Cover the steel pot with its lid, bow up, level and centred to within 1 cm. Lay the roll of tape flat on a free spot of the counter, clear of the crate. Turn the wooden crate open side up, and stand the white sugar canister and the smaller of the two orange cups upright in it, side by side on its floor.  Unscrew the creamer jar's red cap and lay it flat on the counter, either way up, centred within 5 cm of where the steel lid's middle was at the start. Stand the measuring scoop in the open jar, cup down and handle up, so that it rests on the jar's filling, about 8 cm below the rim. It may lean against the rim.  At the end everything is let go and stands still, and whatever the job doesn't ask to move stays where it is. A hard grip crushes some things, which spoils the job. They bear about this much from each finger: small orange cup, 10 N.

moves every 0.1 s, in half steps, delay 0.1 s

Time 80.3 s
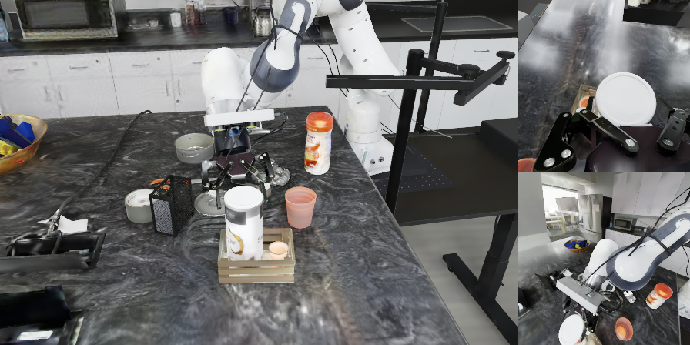C531 R490636436517570431403500476091e542554573

R502506504
R500506506
R500506506
R502506504
R502506504
R502506504
R496502524
R491494541
R486488558
R487480568
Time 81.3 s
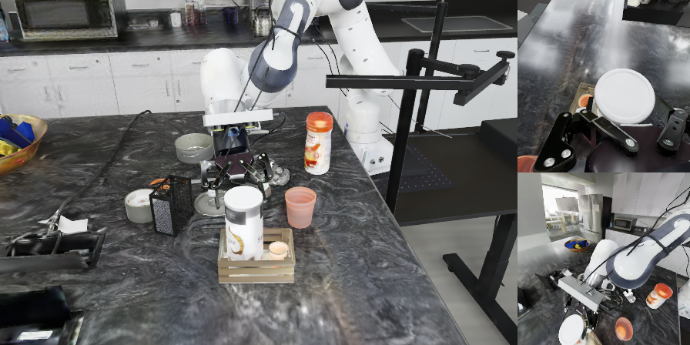C531 R489636438517570431403499476090e543553574

R492478584504494504500
R494478593506488508500
R499482585507488510500
R502492574509480517500
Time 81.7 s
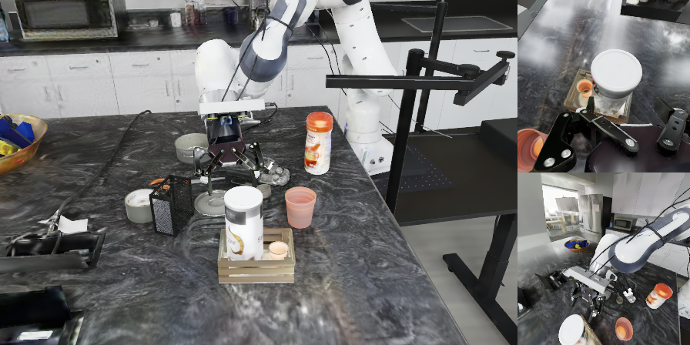C531 R484635449516571432403497474090e545550578

R504504559510472524500
R504514554513466529500
R500522552516462535500
R495524554519460535500
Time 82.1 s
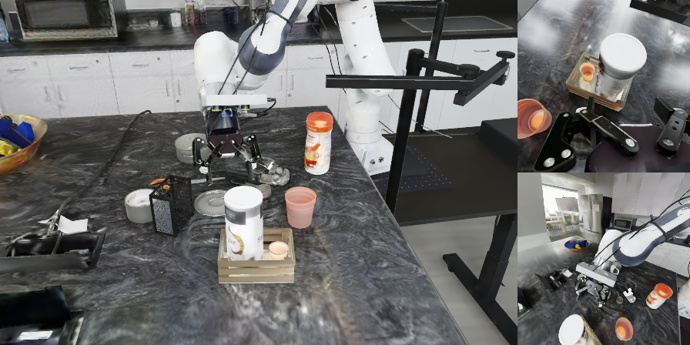C531 R483635456515575436408486462090e548548581

R493524557519460535500
R490522557519458532460
R490522557519458532460
R490522557519456532460
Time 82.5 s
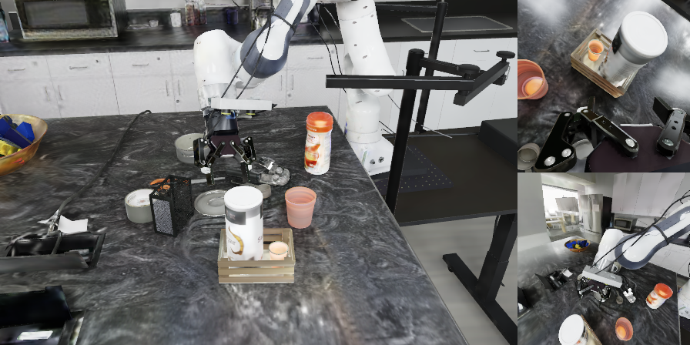C531 R481639462513582444421475444083e549547581

R488520555519456532460
R488520555520456531460
R488520555520456528469
R487520557520454528479
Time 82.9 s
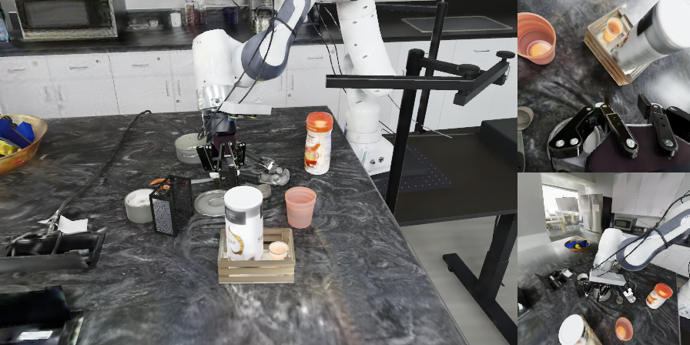C531 R479642468511587452439468427043e548547582

R487520557522454526489
R487520557522454526500
R486520555522452524500
R486518555522452524500
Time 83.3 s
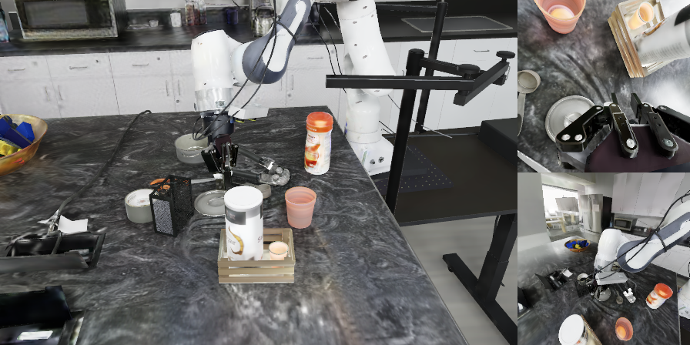C531 R477646475509592462462468413027e548547582

R484518554522452524500
R483518553522452521500
R483518553522450521500
R481520551523450519500
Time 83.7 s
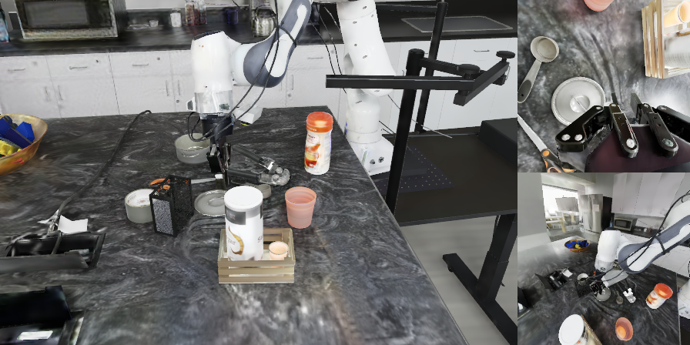C531 R476649481507596472487473405027e548547582

R480520550522450518500
R480522547523450516500
R478522546523450514500
R478522543521452512500
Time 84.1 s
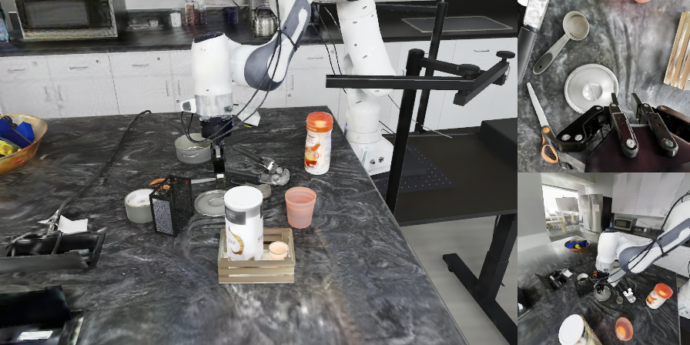C531 R474652488505598482512482402027e548547582

R480520536520458511500
R479516530519464510500
R482512519513474507500
R483508515511478505500
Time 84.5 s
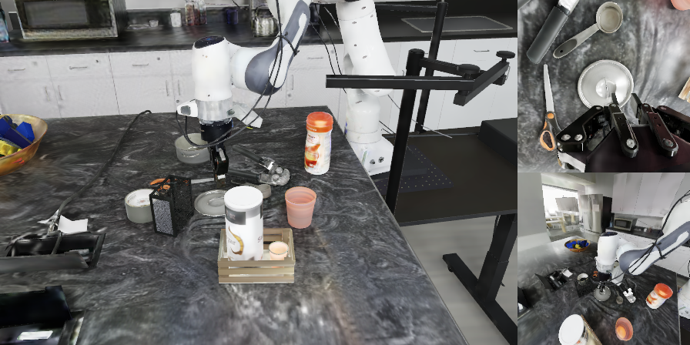C531 R472655494503600491532490406027e547548582

R482508513511478505500
R481508517514478505500
R481508517514476505500
R481508515513478504500
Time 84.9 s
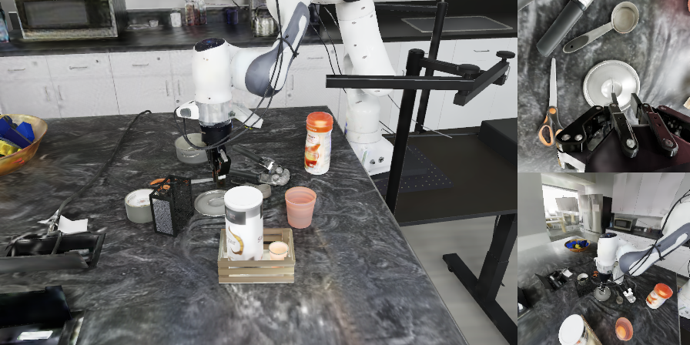C531 R472656496502600495541494409027e547548582

R480504509510484504500
R480502503507490504500
R482500499507494504500
R483498498506494503500
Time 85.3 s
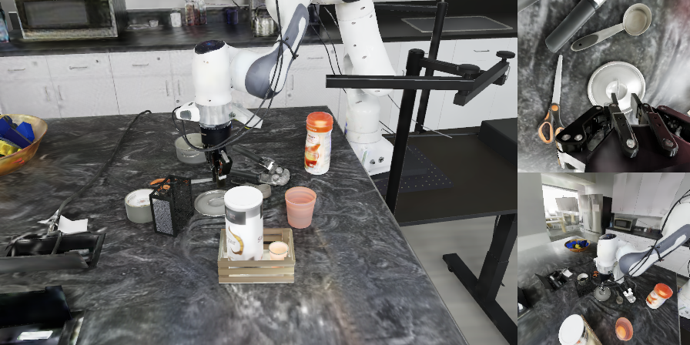C531 R472657498502600497547497412027e546548582

R483498498506496503500
R483498498506496503500
R486500497
R491500497
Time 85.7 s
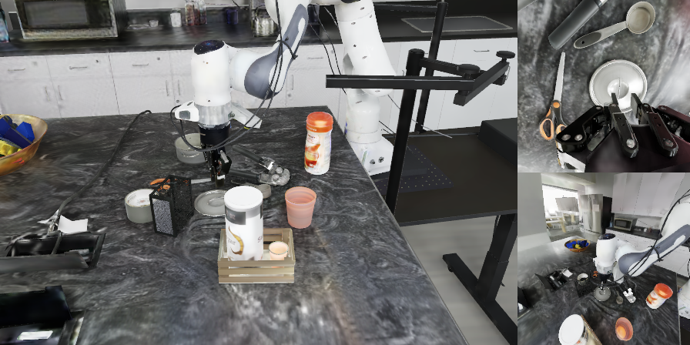C531 R470657498501600499548499413027e546549582

R496502499
R499500499
hold
hold
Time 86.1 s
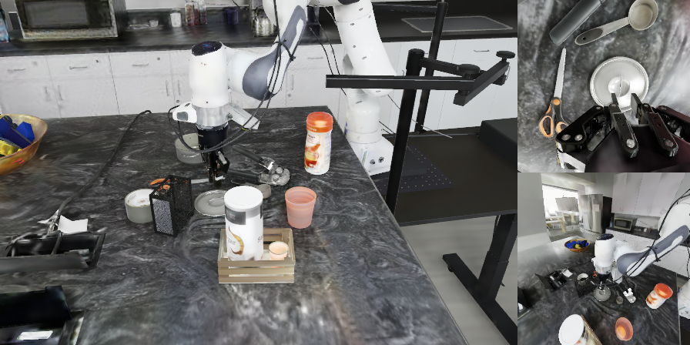C531 R469657497501600500549500413027e544550581

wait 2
R501518501499504501500
R503534500
R501546499499506501500
R501550496499506501500
R500546494497506503500
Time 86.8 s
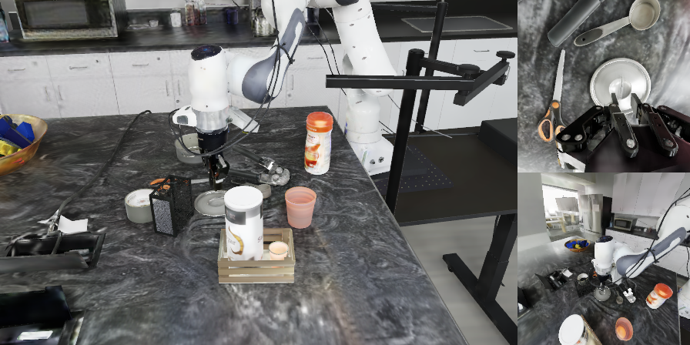C531 R469661498501600501548500412027e543550580

R500538494497506503500
R500526494496504504500
R500522497496504504500
R500520497496502504500
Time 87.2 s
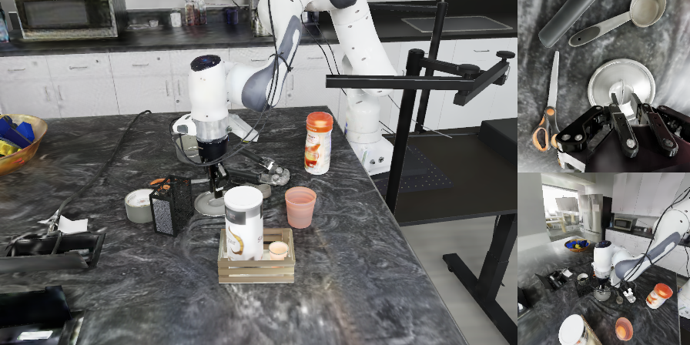C531 R469666497502600502546501411027e541552579

R501522499
R501526499
R501522499
R501516496
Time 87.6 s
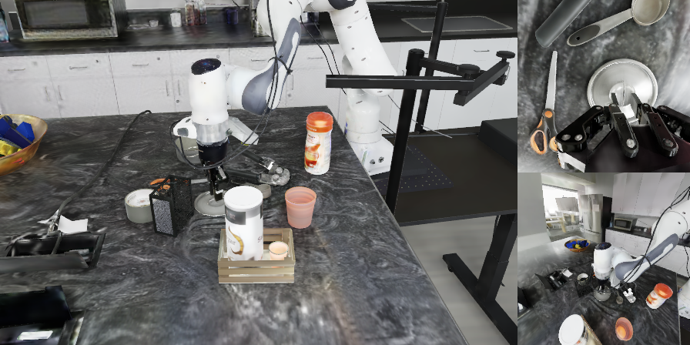C531 R469668498502600502546501411027e540553579

R501510496496502504500
R501506496496502504500
R500506497496502504500
R500506497
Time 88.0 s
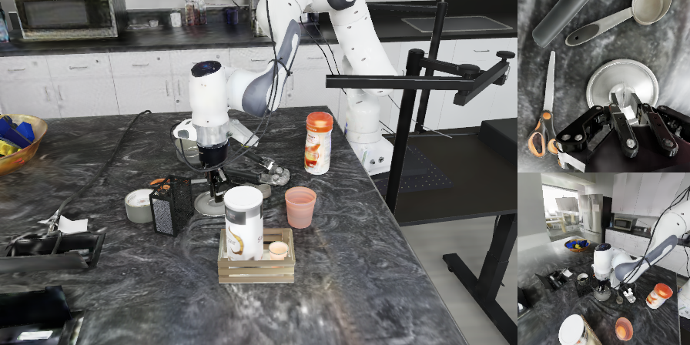C531 R469669497502600501546500411027e540553579

R501506501
R503504503
R503500503
R502496504
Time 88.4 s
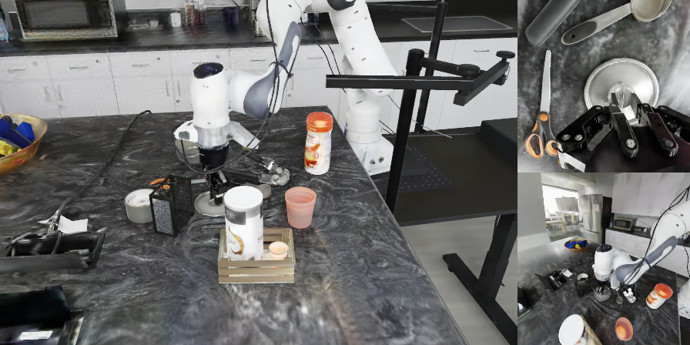C531 R469670497500600500546500411027e540553579

R502494504
R502492504
R502494504
R500496503
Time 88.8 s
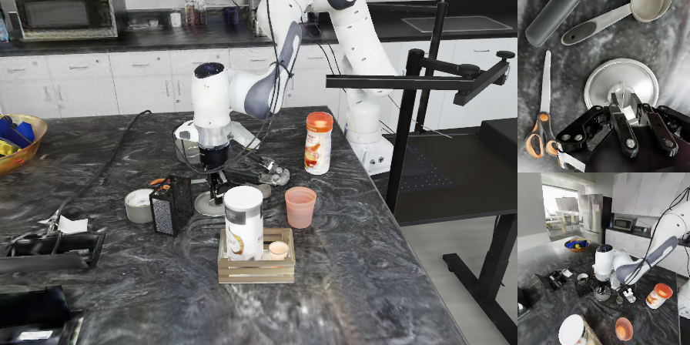C531 R469670497500600500546500411027e540553579

hold
hold
hold
hold
R500500500499500499473
